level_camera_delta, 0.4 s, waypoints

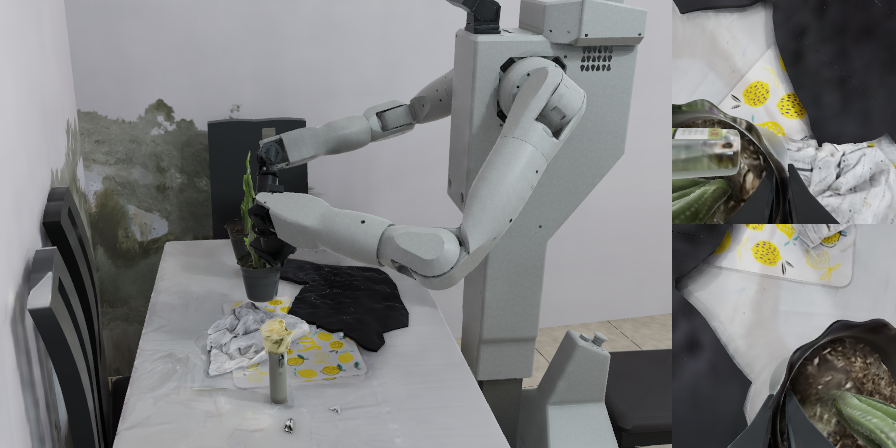R -203 756 2050, -4 86 -51, -93 -22 -29, 8. L -142 763 1782, 9 87 48, 82 21 -53, 8. Camera 914, 0 34 94, 100 0 0

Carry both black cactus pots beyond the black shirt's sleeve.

R454502604497527503492 L416493620502534503492
